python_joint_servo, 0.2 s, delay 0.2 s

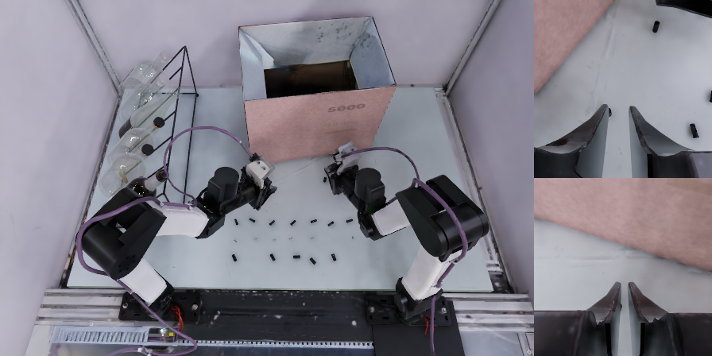R joints 24 100 23 64 -5 -4, 373 -132 69, 86 46 -21, 48 -88 6, 8. L joints -37 92 30 43 11 4, 309 31 84, 62 -72 -32, -76 -65 0, 19. Camera -183 9 954, 51 3 -86, 2 -100 -3
right.servo_j([0.414, 1.749, 0.406, 1.119, -0.079, -0.072])
right.gripper.move(0.008)
left.servo_j([-0.650, 1.602, 0.518, 0.742, 0.194, 0.075])
left.gripper.move(0.019)

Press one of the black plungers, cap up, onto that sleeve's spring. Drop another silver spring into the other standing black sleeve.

right.servo_j([0.313, 1.536, 0.621, 0.319, -0.404, -0.295])
left.servo_j([-0.613, 1.521, 0.733, 0.047, 0.407, 0.338])
left.gripper.move(0.020)
